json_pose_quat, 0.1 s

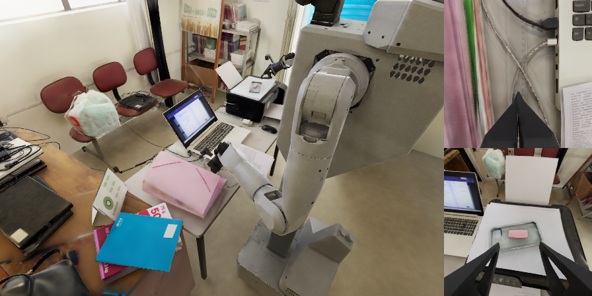R 539 -625 293, 76 13 -64, 18 -98 0, 71. L 455 92 16, 38 0 -92, 2 -100 1, 0. Camera -76 785 939, 42 -62 -66, -82 -57 1
{"right": {"position": [0.539, -0.625, 0.293], "rotation": [0.036, -0.902, -0.080, -0.424], "gripper": 0.071}, "left": {"position": [0.455, 0.092, 0.016], "rotation": [0.003, 0.981, 0.010, 0.195], "gripper": 0.000}}

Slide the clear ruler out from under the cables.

{"right": {"gripper": 0.072}, "left": {"position": [0.433, 0.087, 0.015], "rotation": [0.002, 0.982, 0.009, 0.190]}}
